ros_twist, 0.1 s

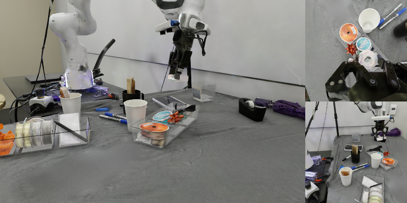R 630 131 202, 1 -32 -95, -93 35 -13, 53. Camera 1236 -448 353, -75 59 -29, 62 79 0

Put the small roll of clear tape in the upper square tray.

twist: {linear: {x: -0.059, y: 0.133, z: -0.015}, angular: {x: 0.10, y: -0.06, z: -0.27}}
gripper: {position: 0.029}
